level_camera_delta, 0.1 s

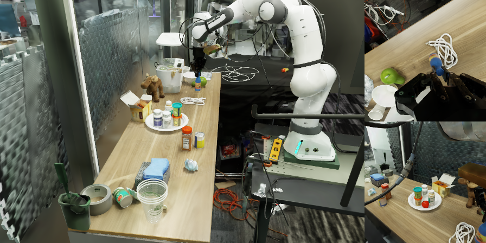R 89 620 1701, -3 100 0, -59 -1 -80, 15. Camera 769, 0 48 88, 100 0 0

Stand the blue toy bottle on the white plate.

R482485462499501497485
